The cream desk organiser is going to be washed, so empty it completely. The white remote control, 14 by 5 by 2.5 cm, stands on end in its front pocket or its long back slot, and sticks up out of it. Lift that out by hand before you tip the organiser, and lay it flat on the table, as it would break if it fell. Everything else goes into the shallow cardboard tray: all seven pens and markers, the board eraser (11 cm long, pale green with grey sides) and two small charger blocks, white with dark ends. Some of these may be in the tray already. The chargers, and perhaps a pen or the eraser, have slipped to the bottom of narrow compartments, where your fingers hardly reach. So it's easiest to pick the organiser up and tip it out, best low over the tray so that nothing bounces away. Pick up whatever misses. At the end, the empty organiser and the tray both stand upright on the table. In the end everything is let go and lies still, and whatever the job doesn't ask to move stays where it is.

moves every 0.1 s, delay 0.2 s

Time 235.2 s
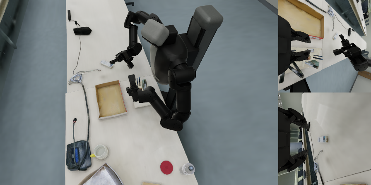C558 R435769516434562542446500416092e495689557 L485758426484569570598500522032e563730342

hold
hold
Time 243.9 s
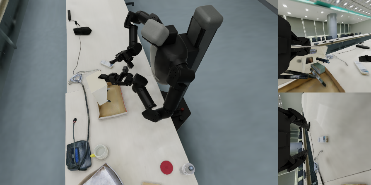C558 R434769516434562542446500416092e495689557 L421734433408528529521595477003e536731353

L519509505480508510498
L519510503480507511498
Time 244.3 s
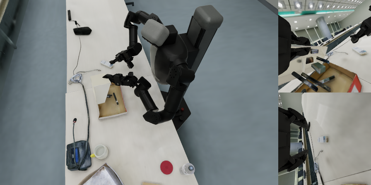C558 R434769516434562542446500416092e495689557 L429738436409524533503585448003e537727346

L521518494482506514498
L521520493482505515498
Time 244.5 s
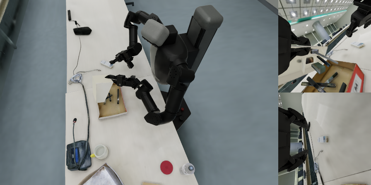C558 R434769516434562542446500416092e495689557 L433740436408519535492577436003e539726343

L519521491484504516498
L518521488485503517498
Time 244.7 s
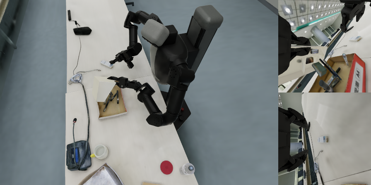C558 R434769516434562542446500416092e495689557 L437743435408513537480566427003e542726341

L516522485487502518498
L514522484488502519498
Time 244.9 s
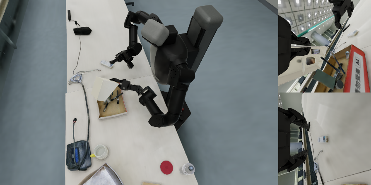C558 R434769516434562542446500416092e495689557 L441746434408505539470554421003e545726340

L511518485489501517498
L509510487492500514498
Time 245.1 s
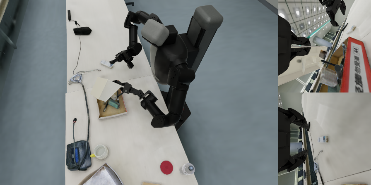C558 R434769516434562542446500416092e495689557 L444749431409495541461541418003e548727341

L506494490495500510498
L504484493497500507498
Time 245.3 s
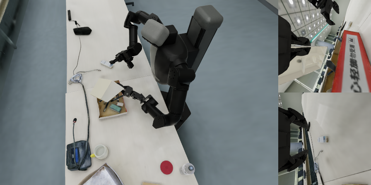C558 R434769516434562542446500416092e495689557 L446752429411487543455529416003e549729342

L502476495499500504498
L500474496
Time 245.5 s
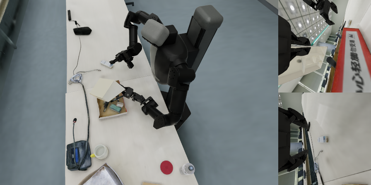C558 R434769516434562542446500416092e495689557 L447750428412483544453524415003e550729342

L500478497
L500485497
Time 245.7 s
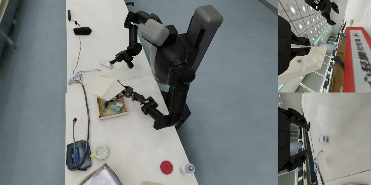C558 R434769516434562542446500416092e495689557 L448746427412482544453522415003e550727340

L500493497
L500497498
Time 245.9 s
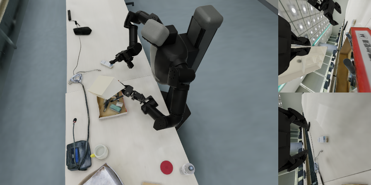C558 R434769516434562542446500416092e495689557 L447742427412482544452522415003e550726338

L500499497
L501499497
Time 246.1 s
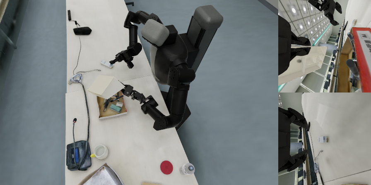C558 R434769516434562542446500416092e495689557 L447741427412482544452522415003e550726338

L501499498
L500499498
L501499499
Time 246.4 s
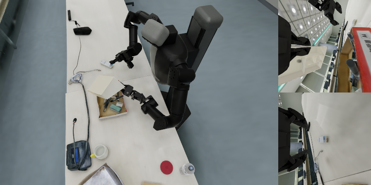C558 R434769516434562542446500416092e495689557 L447741427412482544452522415003e550725338

hold
hold
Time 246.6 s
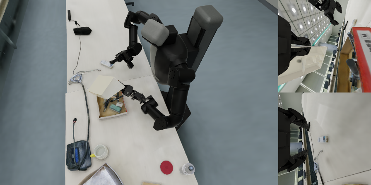C558 R434769516434562542446500416092e495689557 L447741427412482544453522415003e550725338

hold
hold
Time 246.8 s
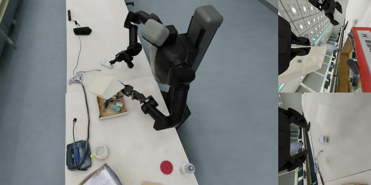C558 R434769516434562542446500416092e495689557 L448741427412482544453522415003e551725338

L500497501503500497498
L500495501506499493498
L501490505511499485498
L502485507516500480498
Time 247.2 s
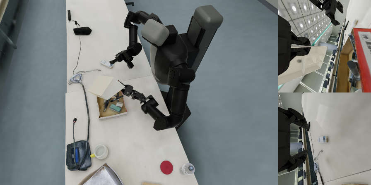C558 R434769516434562542446500416092e495689557 L447740427411483543454526415003e551725337

L504476510521500476498
L503474510524499472498
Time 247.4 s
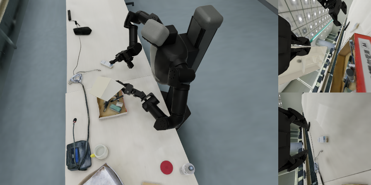C558 R434769516434562542446500416092e495689557 L448739428409494540462545419003e552723335

L504469513525500473498
L503469512525500473498
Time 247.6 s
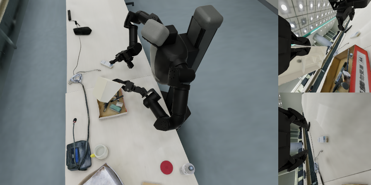C558 R434769516434562542446500416092e495689557 L448737428408505538472560425003e552722334

L503469511524500473498
L502468512524499474498
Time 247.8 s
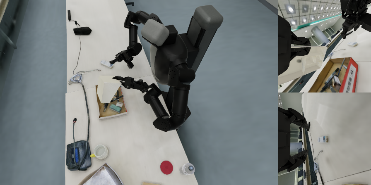C558 R434769516434562542446500416092e495689557 L448733430410518540489578438003e551721333

L502468511524499475498
L502470510523499475498
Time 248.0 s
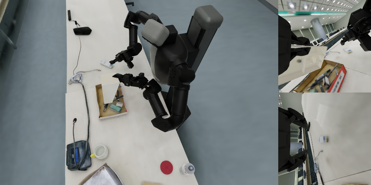C558 R434769516434562542446500416092e495689557 L449729432415531543508588453003e548721333

L509481504520498473498
L516490500518499471498
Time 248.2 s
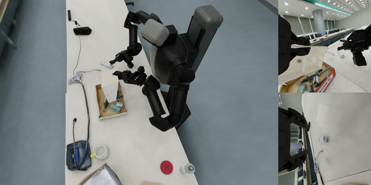C558 R434769516434562542446500416092e495689557 L451724435425543549533590472003e544722335

L528510491514500468498
L535523484511500466498
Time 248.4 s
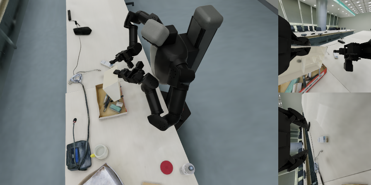C558 R434769516434562542446500416092e495689557 L454723435433551553549585481003e543722337

L542534479509500464498
L543537477508500464498
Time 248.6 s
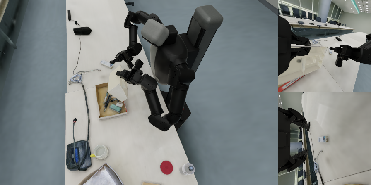C558 R434769516434562542446500416092e495689557 L461727433448561559569571488003e544723337

L542541477507500464498
L540542478507499465498
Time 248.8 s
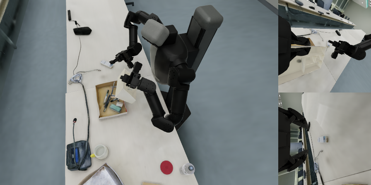C558 R434769516434562542446500416092e495689557 L471735429467570564586550491003e548724336

L530546490507495472498
L519548501506491478498
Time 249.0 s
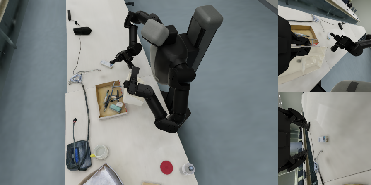C558 R434769516434562542446500416092e495689557 L480743425486573567596526492003e553725336

L510549517505488487498
L500550526503485495498
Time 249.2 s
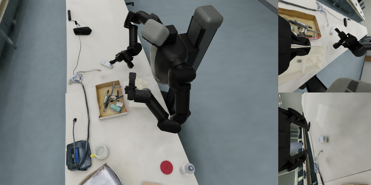C558 R434769516434562542446500416092e495689557 L485753422495572569600508499003e558726337

L501544525503489497498
L502539521502493498498
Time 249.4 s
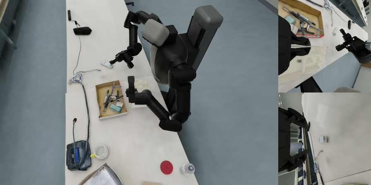C558 R434769516434562542446500416092e495689557 L484763425492571570599502510003e562730341

L501528512501496500498
L505520508
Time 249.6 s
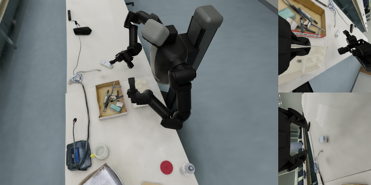C558 R434769516434562542446500416092e495689557 L484772429487570570598500518003e566733346

L503511504
L502506503
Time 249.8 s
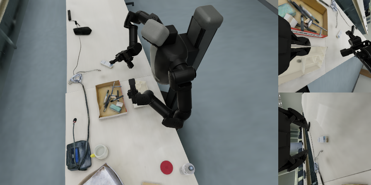C558 R434769516434562542446500416092e495689557 L484777431485570570598501520003e568734348

L502505502
L503504502
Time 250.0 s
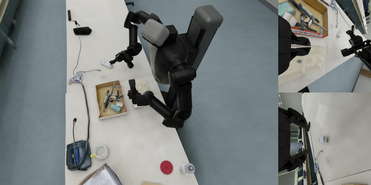C558 R434769516434562542446500416092e495689557 L484778431485570570598501520004e568734348

L503503503
L503503503
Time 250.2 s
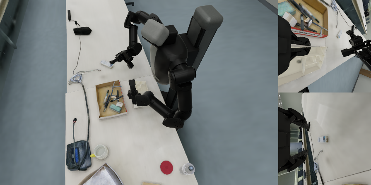C558 R434769516434562542446500416092e495689557 L484778431485569570598501520004e568734348

L503503503
L503503502
L503502502
L502501501
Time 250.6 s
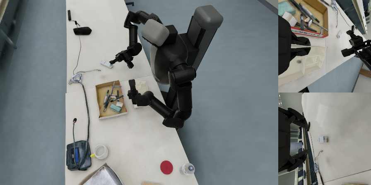C558 R434769516434562542446500416092e495689557 L484779431485569570598501520004e569734349

L502501501
L502501501
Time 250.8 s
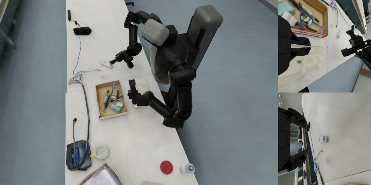C558 R434769516434562542446500416092e495689557 L484779431485569571598501520004e569734349

L502501501
L502501501
L502501501
L502501501
L502501501
L502501501
L502501501
L502501501500501499528
L502501501500501499528
L500500500500500500522
L498498499500500501508
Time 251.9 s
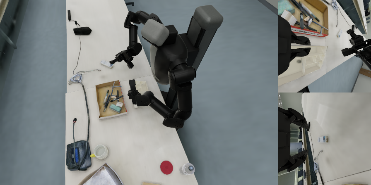C558 R434769516434562542446500416092e495689557 L485779432486570571598500519015e569734349

L498498499
hold
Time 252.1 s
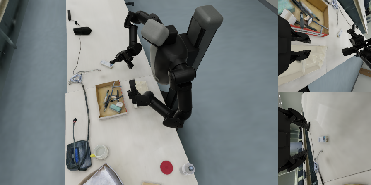C558 R434769516434562542446500416092e495689557 L485780432486570571598500519029e569734349

hold
hold
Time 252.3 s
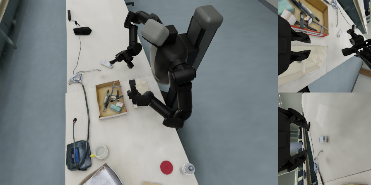C558 R434769516434562542446500416092e495689557 L485779431486570571598500519030e569734349

L500494499
L500490498
L500479494500500500505
L501470491500500500505
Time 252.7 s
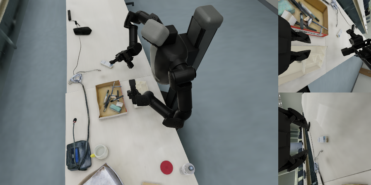C558 R434769516434562542446500416092e495689557 L485777431486569571598500519030e568734348

L498459484500499501525
L498454478500499501523
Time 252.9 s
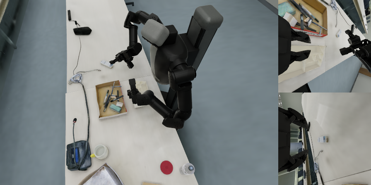C558 R434769516434562542446500416092e495689557 L485773430487570571598499519032e568733347

L496456474500500501540
L495462473500500501532
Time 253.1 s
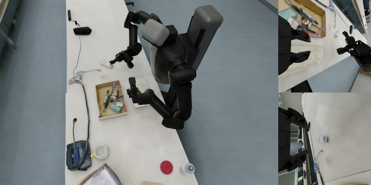C558 R434769516434562542446500416092e495689557 L486765427487569571598499519045e566732345

L494474478499499502532
L496483485499499501519
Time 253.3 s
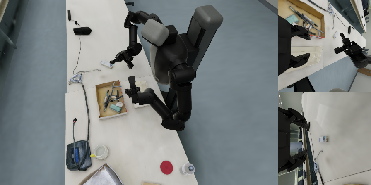C558 R434769516434562542446500416092e495689557 L486756422488569571598499518067e565730342

L499492494500499500510
L498497497
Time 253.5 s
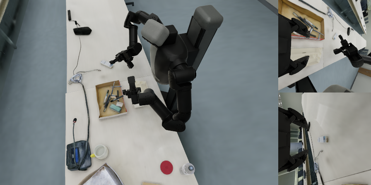C558 R434769516434562542446500416092e495689557 L485751418486569571598500519086e564729340

hold
hold
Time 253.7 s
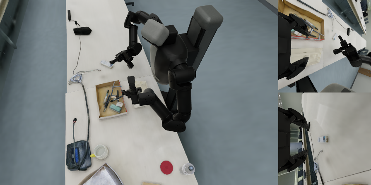C558 R434769516434562542446500416092e495689557 L484750416486569571598500519093e564728340

hold
hold
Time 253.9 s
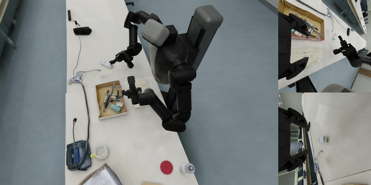C558 R434769516434562542446500416092e495689557 L484750416486569571598500520093e564728340

hold
hold
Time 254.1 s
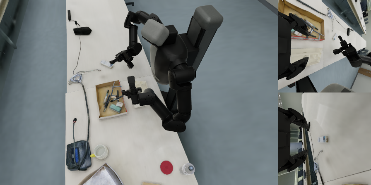C558 R434769516434562542446500416092e495689557 L484750416486569571598500520093e564728340

hold
hold
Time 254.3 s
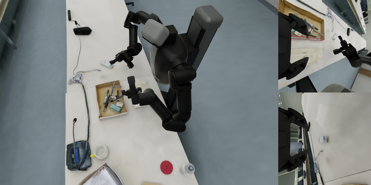C558 R434769516434562542446500416092e495689557 L484750416486569571598500520093e564728340

hold
hold
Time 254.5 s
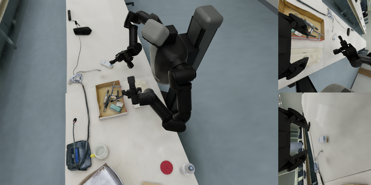C558 R434769516434562542446500416092e495689557 L484750416486569571598500520093e564728340

hold
hold
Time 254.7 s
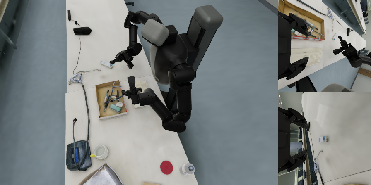C558 R434769516434562542446500416092e495689557 L484750416486569571598500520093e564728340

hold
hold
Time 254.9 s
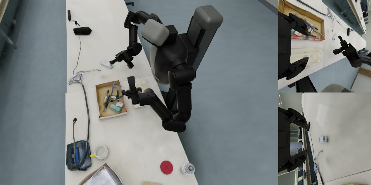C558 R434769516434562542446500416092e495689557 L484750416486569571598500520093e564728340

done
